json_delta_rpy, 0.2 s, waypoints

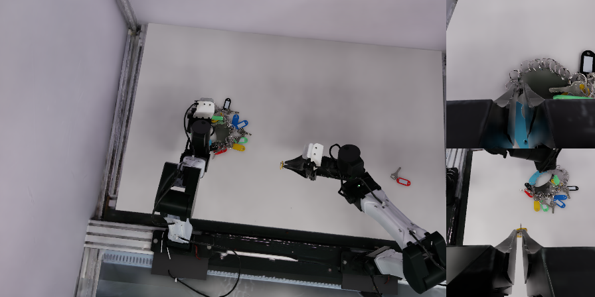R 270 3 172, 12 96 -25, 99 -13 -2, 3. L 443 316 41, 91 19 -38, 11 -97 -21, 7. Camera 11 173 1369, 23 3 -97, 11 -99 0

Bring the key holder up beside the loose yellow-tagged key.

{"right": {"position": {"x": 0.1, "y": 0.0, "z": -0.2}, "grip": 0.00}, "left": {"position": {"x": 2.4, "y": 1.7, "z": -2.9}, "rotation": {"roll": 0.2, "pitch": 0.5, "yaw": 0.0}}}
